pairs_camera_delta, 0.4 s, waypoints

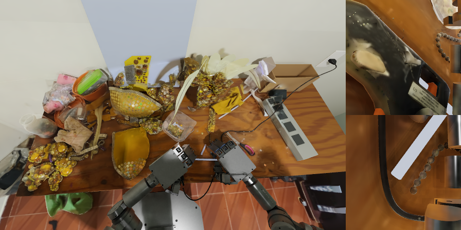R 188 193 674, -28 26 92, 7 97 -25, 13, tips -60 -79 125, -60 -96 120, -36 -112 120, -6 -90 65. L 34 193 635, 14 25 96, 46 -88 16, 15, tips -57 96 113, -57 116 114, -33 139 122, -11 105 33. Camera 674, 9 -44 -90

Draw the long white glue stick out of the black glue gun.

R: position x=+0 y=+2 z=+3 rotation rx=-0.1 ry=+0.1 rz=+0.0 grip=-13 thumb thumb_x=+0 thumb_y=-2 thumb_z=-3 index index_x=+0 index_y=+1 index_z=-1 middle middle_x=+5 middle_y=+17 middle_z=-21 | L: grip=+7 thumb thumb_x=+0 thumb_y=-1 thumb_z=+1 index index_x=+0 index_y=+0 index_z=+0 middle middle_x=+0 middle_y=-1 middle_z=+0 ring ring_x=+0 ring_y=+0 ring_z=+0
